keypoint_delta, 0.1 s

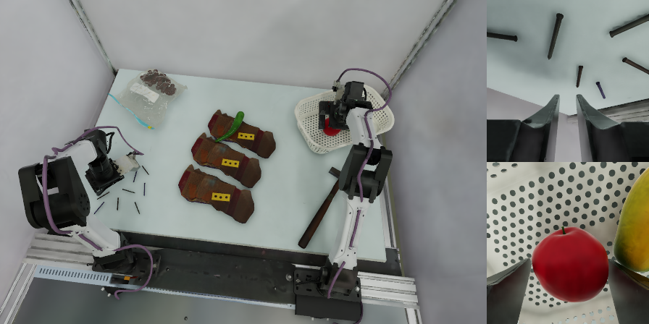R 361 912 631, -1 86 51, 100 1 1, 85. L -475 919 364, -18 98 -4, 61 8 -79, 19. Camera 955, 2 89 46, 100 -2 0

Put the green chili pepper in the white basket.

R500499499495499502504499502 L500500500497499503503500496
